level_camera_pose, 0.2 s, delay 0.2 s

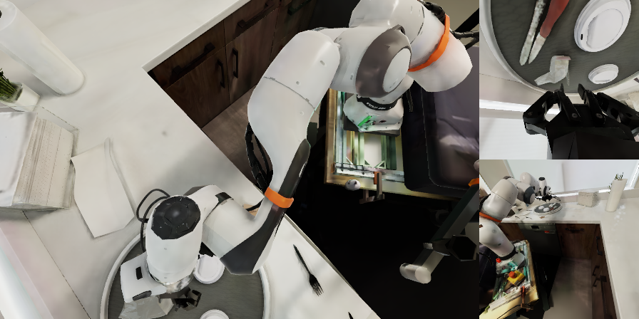R -167 628 -162, -22 82 -53, 92 -1 -39, 40. Camera 737, 0 96 29, 100 0 0
R458657210478582447592499461040

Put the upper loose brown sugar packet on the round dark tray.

R472655223482590460589497454040
